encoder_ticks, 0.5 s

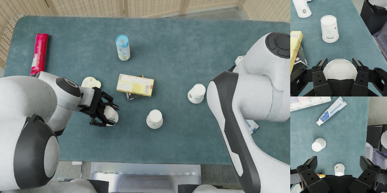R joints -1 -41 -1 -153 0 112 44, 329 -257 327, 0 1 -100, -100 1 0, 85. L joints -4 1 6 -159 -61 127 109, 315 131 100, -13 -70 -70, -99 16 1, 51. Camera 51 -1 1100, 33 1 -94, 5 -100 1
2039,1577,2037,311,2050,3317,2548,85,1999,2057,2118,244,1354,3492,3283,51

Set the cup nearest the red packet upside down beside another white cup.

2039,1577,2037,311,2050,3317,2548,85,1906,2082,2024,260,1200,3559,3270,51
